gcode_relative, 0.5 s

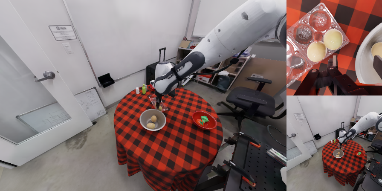R 682 11 115, 2 3 -100, -52 86 2, 61. Camera 364 440 643, 59 -51 -63, -68 -73 -5

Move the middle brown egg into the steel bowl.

G91 G1 X14.4 Y-26.9 Z-3.7 A0.5 B-0.8 C-16.1 S61.4
